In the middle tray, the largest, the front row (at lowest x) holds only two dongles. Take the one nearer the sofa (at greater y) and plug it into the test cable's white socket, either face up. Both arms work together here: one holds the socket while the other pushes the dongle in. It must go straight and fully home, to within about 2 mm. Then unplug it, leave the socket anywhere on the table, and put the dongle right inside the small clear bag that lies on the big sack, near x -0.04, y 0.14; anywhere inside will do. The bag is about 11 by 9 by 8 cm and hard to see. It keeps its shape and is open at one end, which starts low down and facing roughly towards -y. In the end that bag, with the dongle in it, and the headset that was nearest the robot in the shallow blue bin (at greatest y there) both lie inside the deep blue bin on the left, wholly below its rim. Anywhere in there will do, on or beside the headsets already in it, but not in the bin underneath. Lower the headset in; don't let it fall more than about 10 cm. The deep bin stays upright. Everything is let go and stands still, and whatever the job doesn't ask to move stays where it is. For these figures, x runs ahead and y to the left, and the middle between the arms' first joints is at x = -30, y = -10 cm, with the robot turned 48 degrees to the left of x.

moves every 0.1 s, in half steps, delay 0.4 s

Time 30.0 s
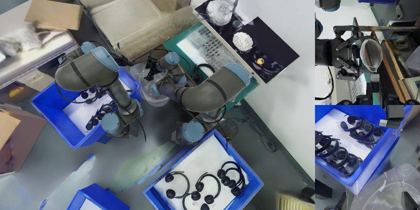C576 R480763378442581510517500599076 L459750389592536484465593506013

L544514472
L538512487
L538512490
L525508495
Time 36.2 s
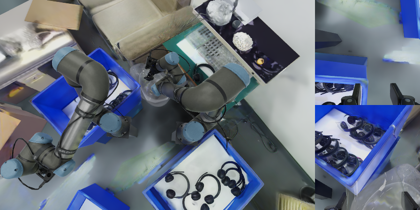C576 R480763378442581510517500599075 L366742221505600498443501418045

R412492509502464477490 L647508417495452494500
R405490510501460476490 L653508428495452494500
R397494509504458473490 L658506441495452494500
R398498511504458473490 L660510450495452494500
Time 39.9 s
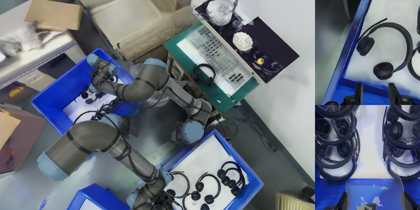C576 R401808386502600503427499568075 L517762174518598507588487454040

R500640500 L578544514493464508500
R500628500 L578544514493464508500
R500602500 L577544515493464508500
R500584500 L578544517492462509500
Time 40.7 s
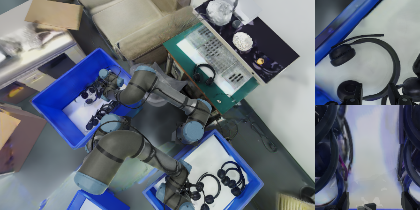C576 R402856386502600503427500568075 L545778180506600504600494498040

R498530501 L533564506497486503500
R500514500 L524564504497490503500
R500500500500498500514 L508560501
R500500500500498500509 L504554502
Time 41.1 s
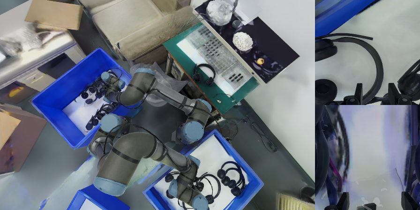C576 R402866386502600503427500568075 L557787182501600501598499518040

R500498500500498500509 L500532500
R500498500500500500507 L500514500
hold
hold
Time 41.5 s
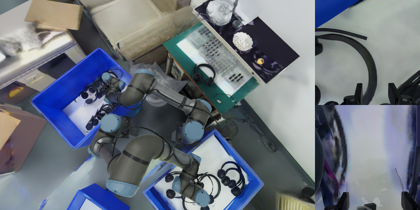C576 R401868386502600503427500568077 L560798183500600500598500522040

hold
hold
R500478500 L500510500
R500460500 L500520500
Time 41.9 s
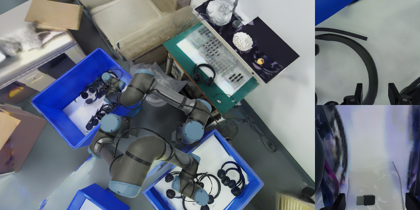C576 R402868386502600503427500568084 L560800183500600500598500522040

R498420501 L500530500
R498398501 L500532500
R498362501 L500534500
R498348501 L500534500
R498334501 L498532501
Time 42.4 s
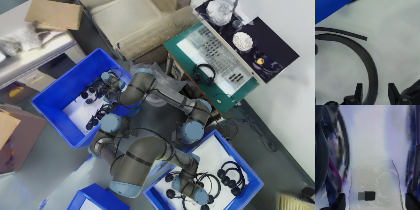C576 R402862386503600503427500568084 L560802183500600500598500522040

R498336501 L498530501
R498334501 L498518501501500502460
R498334501 L500508500501500502460
R498334501 L502500499500500500461
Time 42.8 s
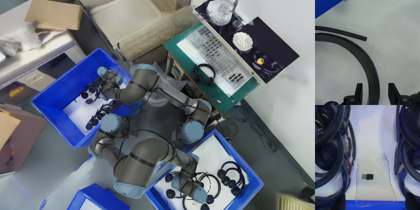C576 R402836386503600503427500568084 L560808183500600500598500522040

R500336500 L502500499500500500477
R498352501 L500500500500500500484
R497366503 L500500500500500500484
R497402503 L500500500500500500484
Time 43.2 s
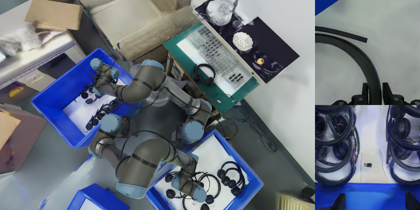C576 R402807386503600503427500568084 L560810183500600500598500522016

R498426501
R498464501
R498482501
R498496501
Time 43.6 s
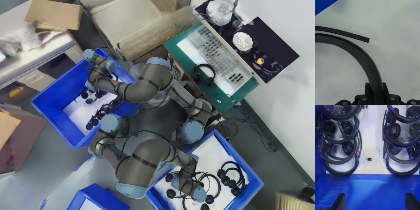C576 R402783386503600503427500568084 L560810183500600500598500522016

hold
hold
hold
hold
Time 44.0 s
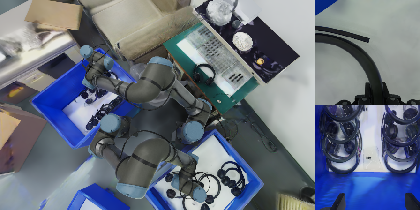C576 R402778386502600503427500568084 L560810183500600500598500522016

R507480499 L500480500
R516462497 L500460500
R539436494500502500500 L502418499
R555426491499506498500 L503392497
R576428489500512500500 L502356496
R588440488498518501500 L500342497
R602460486498522501500 L477336493500510497490
R604470485498524501500 L454344488499520498490
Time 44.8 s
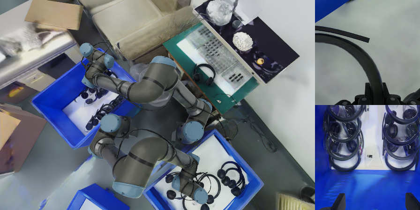C576 R407769385502600503427500569084 L560799183499600500598501522016

R608480484498526501500 L401386477499542498490
R607480483498528501500 L369428472500556500490
R608478484498528501500 L336470466500568500490
R607478486500528500500 L334482467500570500490
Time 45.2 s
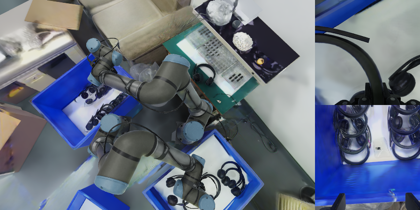C576 R424760383502600502436500577084 L556772182500600500599500517016

R607480486500526503500 L330492465500572500490
R608480484500526503500 L332492464500572500490
R607480483500526503500 L333494468500572500490
R605480484498528501500 L332494471500572500490
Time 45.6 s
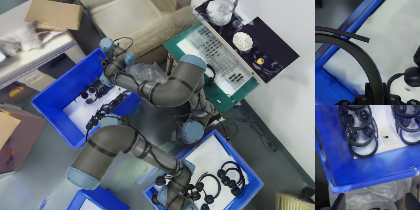C576 R443756380502600501450500587084 L531763176500600500598500479016

R585484488498522501500 L329494479500574500490
R568488491498518501500 L328494485500574500490
R535494495500508500500 L328496498500576500490
R516500497 L329498505500578500490
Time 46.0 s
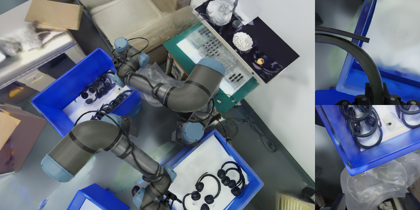C576 R462752377500600501465499594084 L500762170500600500579500438016

L331498516500578500490
R502504499 L330498525500578500490
R502504499 L332498534500578500490
L331498536500580500490
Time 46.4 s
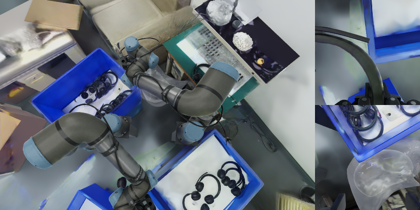C576 R470750376500600500472499596084 L470761169500600501542501409016

L333500538500580500490
L332500541500580500490
L334500547500580500490
L335498551500582500490
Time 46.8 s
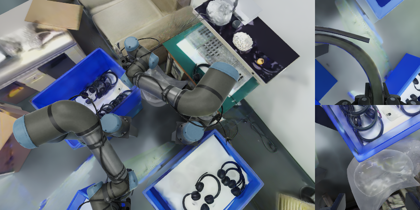C576 R471750376500600500472500596084 L439761174500600501494501400016

L341500565500584500490
L344500575500586500490
L355500592500586500490
L362500599500586500490
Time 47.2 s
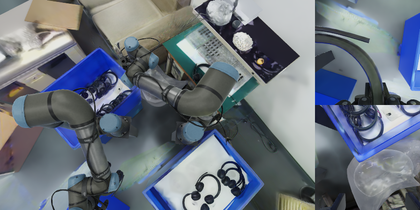C576 R471750376500600500472500596084 L409761181500600500446500416016

L370500613500586500490
L374500618500586500490
L378500622500586500490
L379500621500588500490
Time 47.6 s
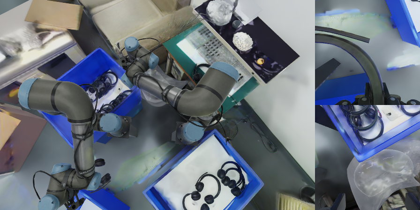C576 R471751376500600500472500596084 L382761196500600500411500455016

L383500626500588500490
L387500628500588500490
L402502639500588500490
L415504646500590500490
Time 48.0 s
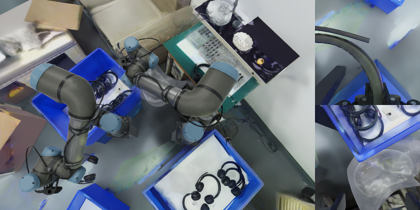C576 R471751376500600500472500596084 L360761217500600500400500508016

L438506658500590500490
L455506663500590500490
L474508668500586500490
L486508671500584500490
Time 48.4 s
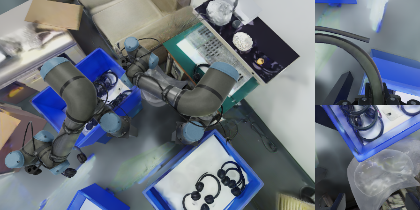C576 R471751376500600500472500596084 L341761242500600500420500560016

L496508670500582500490
L498508672500582500490
L499508671500582500490
L499510671500580500490
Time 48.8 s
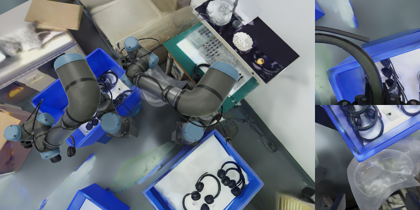C576 R471751376500600500472500596084 L334763272500600500463500593016

L499508658500574500490
L498508646500570500490
L499506619500558500490
L498506602500550500490
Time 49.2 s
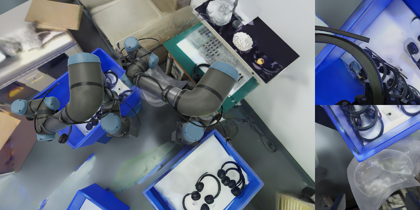C576 R471751376500600500472500596084 L334764302501600500513500599016

L498504571500534500490
L499502552500526500490
L500500526500512500490
L500500510
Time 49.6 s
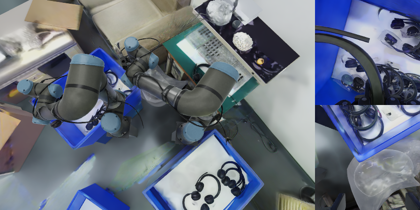C576 R471751376500600500472500596084 L334765326501600500549500587016

hold
hold
hold
L498518501
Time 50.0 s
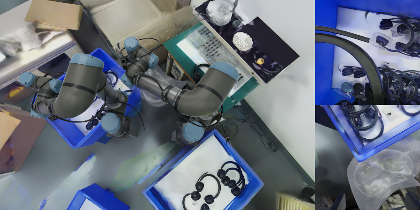C576 R471751376500600500472500596084 L333766333501600500559499581016

L496536501
L490572500
L489592499
L487624500
L486640501
L490656500
